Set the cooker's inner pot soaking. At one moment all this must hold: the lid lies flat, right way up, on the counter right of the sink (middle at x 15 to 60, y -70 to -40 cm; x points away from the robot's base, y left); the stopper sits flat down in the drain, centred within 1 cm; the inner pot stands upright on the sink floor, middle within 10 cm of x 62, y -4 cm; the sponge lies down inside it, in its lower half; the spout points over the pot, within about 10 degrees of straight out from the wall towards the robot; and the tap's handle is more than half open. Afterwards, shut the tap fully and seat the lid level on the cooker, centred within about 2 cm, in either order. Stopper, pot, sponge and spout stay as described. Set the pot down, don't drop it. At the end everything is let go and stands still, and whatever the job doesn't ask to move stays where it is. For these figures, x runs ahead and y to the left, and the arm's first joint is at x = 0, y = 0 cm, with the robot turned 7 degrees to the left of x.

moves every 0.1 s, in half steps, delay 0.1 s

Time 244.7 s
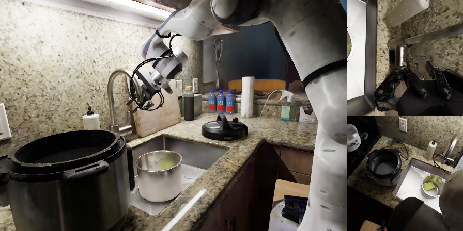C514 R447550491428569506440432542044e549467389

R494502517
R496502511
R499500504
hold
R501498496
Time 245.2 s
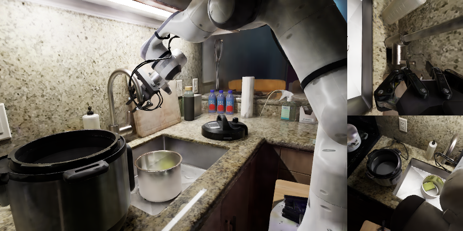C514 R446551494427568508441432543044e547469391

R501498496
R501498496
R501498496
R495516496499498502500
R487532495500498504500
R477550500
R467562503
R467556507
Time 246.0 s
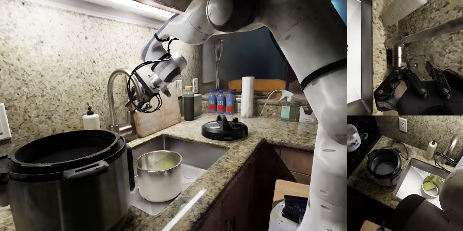C514 R444554493426567506442431544044e546470391

R470544512
R488530508
R505522504506500500500
R530518488506500500500
R550520474506502500500
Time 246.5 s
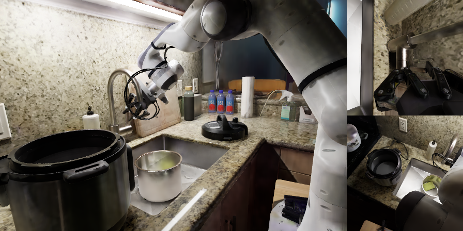C514 R441561492425566505442431543044e544474393

R568530459
R586544447506502496500
R591556444505502493500
R588568445503502492500
R579570455503502491500
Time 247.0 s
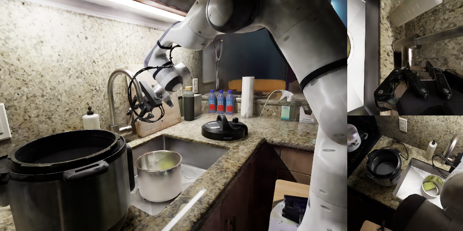C514 R447563488423563505444429542044e547470392

R568570461503502491500
R554558469503502491500
R541546475503502491500
R519530490505502491500
R502520501505502491500
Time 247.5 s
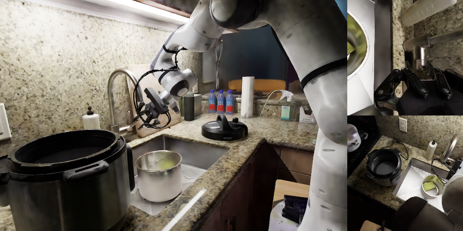C514 R454570484423564505444429543044e549468391

R488504510505502491500
R479490518505502491500
R471480526503502491516
R469478527503502492516
R477490521503502492513
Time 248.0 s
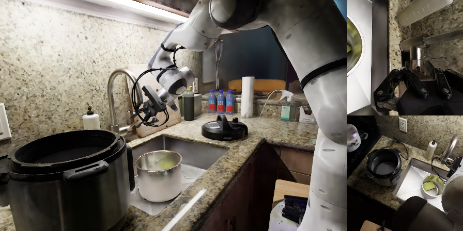C514 R451567486423564505444429542051e548469392

R487502512503502492500
R493512506503502492500
R499516502503502492500
R499514502503502492500
R499512502503502492500
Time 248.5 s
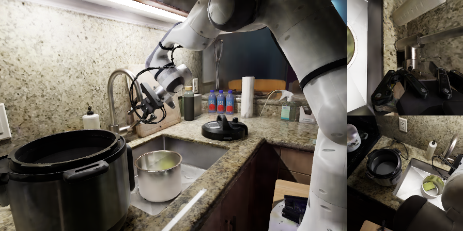C514 R449565488423564505444429543060e547470392

R499510502503502492500
R499506502502502494500
R499504502
hold
hold
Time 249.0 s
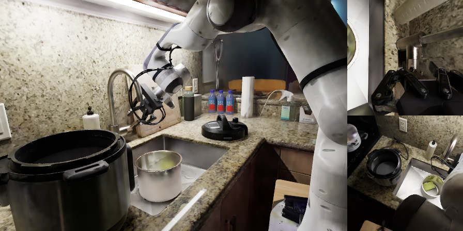C514 R448566488426566507442431542060e547470392

hold
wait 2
R494490504
R488480510
R481470516
R477464521
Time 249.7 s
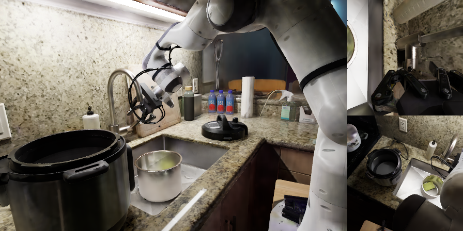C514 R448565489426567507442431543060e547470392

R471464526
R465460530
R462462533
R462466533
R463472531
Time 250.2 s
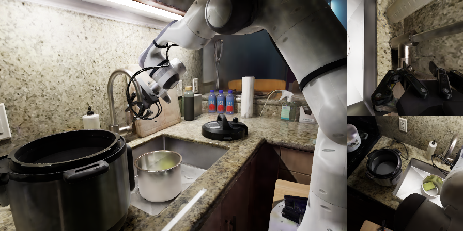C514 R444560492427568508441432543060e546472393

R465476530
R469480527
R472482524
R473484522
R475486521
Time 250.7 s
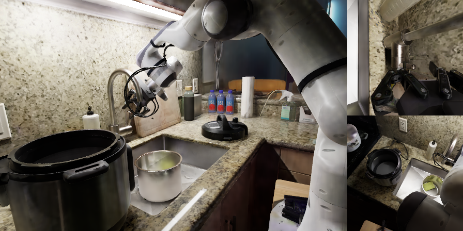C514 R441558496427568508442431543060e544474395

R476486519
R479486518
R479488516
R479486518
R479486518
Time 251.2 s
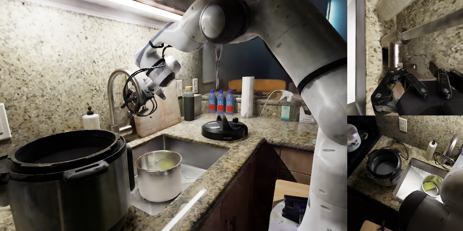C514 R439558497427568507441432543060e543476396

R479486518
R481486516502498505500
R481486516502498505500
R481486516502498505500
R481486516502498505500
R481486516502498505500
R481486516502498505500
R497478503502498505500
R514470492502498505500
R539450482502498505500
R565430473502498505500
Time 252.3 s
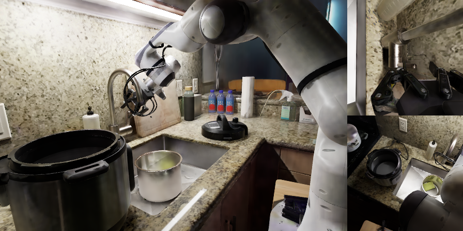C514 R439557497427568507441432544060e544476395

R595422467504496501528
R618426463501492496528
R645452466501486485525
R664474473499480478515
R680490481498476471505
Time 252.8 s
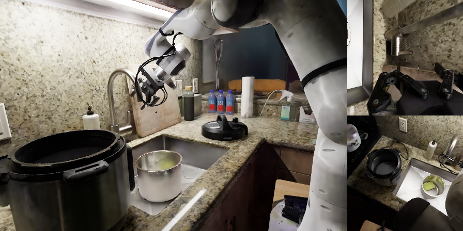C514 R455546499430571510438433541085e551467391

R688500487498476470500
R691502490499474468500
R689502491499474468500
R684500492499474468500
R680498492499474468500
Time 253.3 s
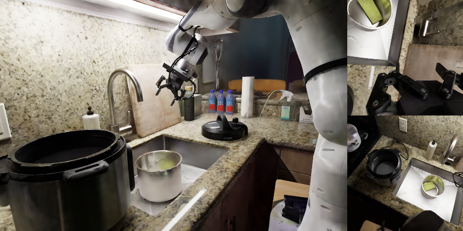C514 R493547505450586504418451531087e560461391

R680498492497472467500
R677498493497472467500
R678496498497472467500
R676496503499472468500
R673502504499472468500
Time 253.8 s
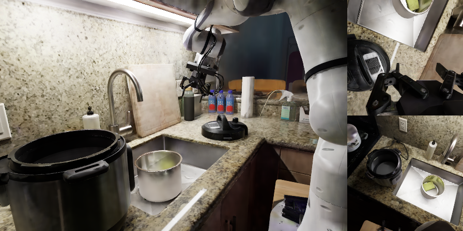C514 R524548508470595502407471520087e566460391

R671510506497472467500
R655532502497474467500
R640550503497476469500
R605562498496478475500
R580566498497482480500
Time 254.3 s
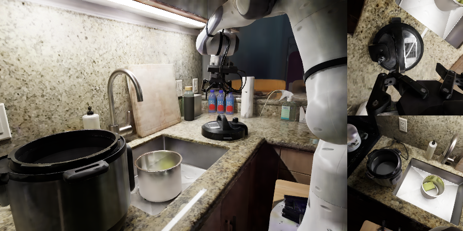C514 R555552512493600501401493508087e569460394

R547548494498486489500
R524528492498490495500
R510510489498492499500
R509500488497492501500
R506498489499492502500
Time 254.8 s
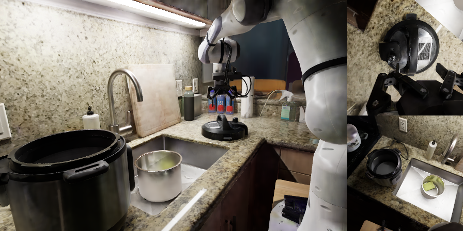C514 R562559513501600500400501504087e567463397

R506498489499494502500
R504498489
R502500488
R500500489
R497498490
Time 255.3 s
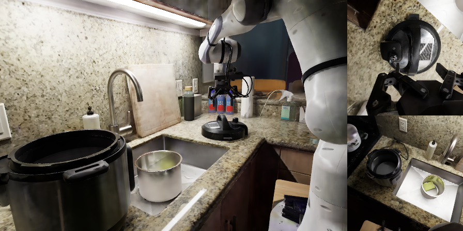C514 R563559513501600500400501501087e568463396

R496496492
R495498496
R496498499
hold
hold
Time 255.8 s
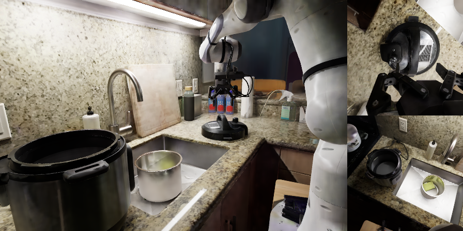C514 R563559511500600500400500501087e568462395

hold
hold
R499520502499500502465
R497540501499500502465
R497558501499500502468
R497572503500500500479
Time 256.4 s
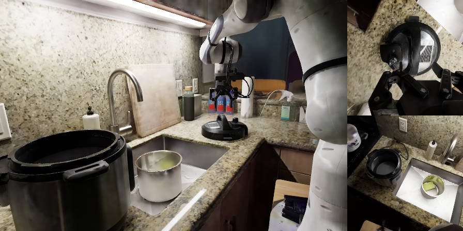C514 R563562511500600500400500501064e568462396

R493576506500500500489
R493574508
R493554508499498502460
R493534506499498502460
R495516507499500502460
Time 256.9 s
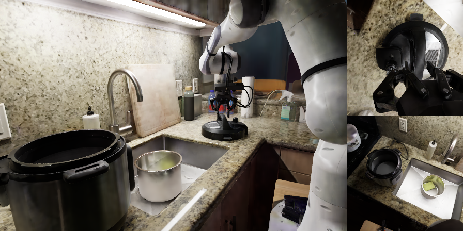C514 R563572510501600500400501501044e566464398

R495508509499500504461
R493506508499500504471
R495506507499500502478
R495506507499500502478
R495506507499500502478
R495506507
R495506507
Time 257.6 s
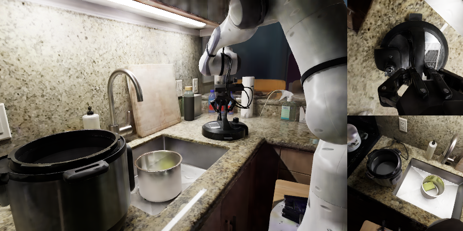C514 R563573510500600500400500502023e566464398

R497506508
R498506506
R498506506
R499506504
R497484503498496499490
R497460503498492499490
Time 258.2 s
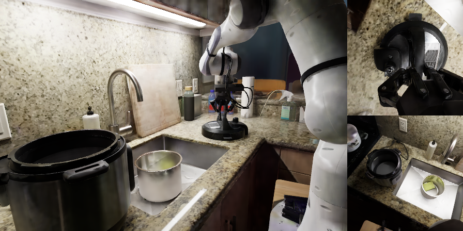C514 R563573511499600500400499502023e566464398

R491428490498486499490
R485394477498482499490
R467374451500480500490
R454362423501478498490
R433366388501476498490
